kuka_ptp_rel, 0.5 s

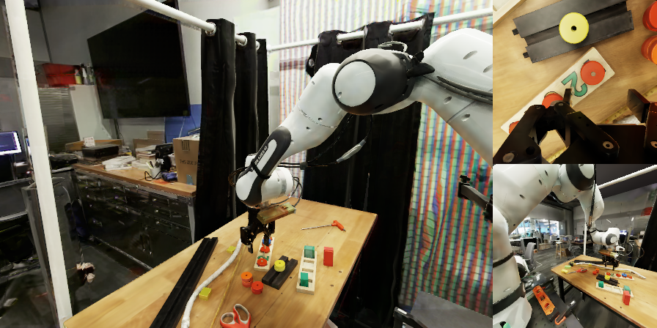R joints -3 43 -3 -101 5 144 -3, 657 -59 72, 0 2 -100, 11 99 2, 65. Camera 108 480 561, 72 -65 -22, -68 -73 -5

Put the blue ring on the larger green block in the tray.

PTP_REL {A1 -1.25, A2 5.86, A3 -3.96, A4 10.72, A5 4.24, A6 -5.49, A7 13.97}
GRIP(71.9)
